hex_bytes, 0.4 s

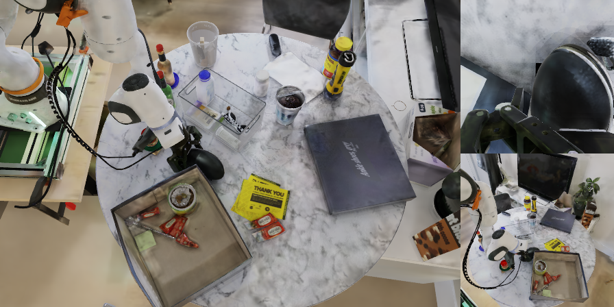R -116 951 445, 37 90 -24, 39 9 92, 88. Camera 974, 0 89 45, 100 0 0

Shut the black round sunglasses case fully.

7FB8007F67FC7F2803501
